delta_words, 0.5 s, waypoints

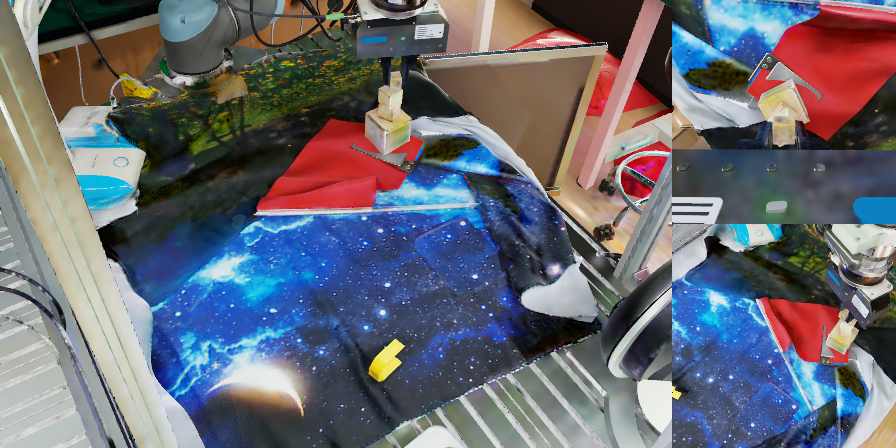R 98 750 987, 0 100 0, -99 0 -14, 19. Camera 930, 0 75 66, 100 0 0

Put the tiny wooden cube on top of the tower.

R left 3 down 13 away 24 tipaway 0 close 19
